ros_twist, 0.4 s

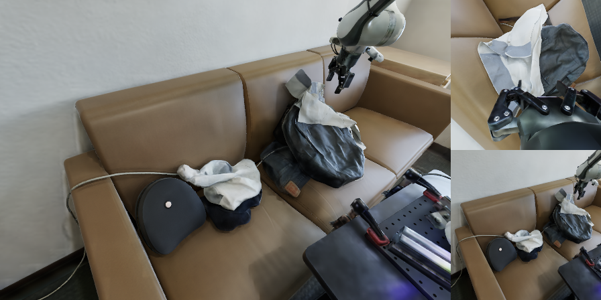R 638 -263 376, 15 -8 -98, -91 38 -17, 88. Camera 99 570 754, 64 -38 -66, -47 -88 5

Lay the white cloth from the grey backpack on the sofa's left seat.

twist: {linear: {x: 0.001, y: 0.000, z: 0.000}, angular: {x: 0.00, y: 0.00, z: 0.00}}
gripper: {position: 0.088}
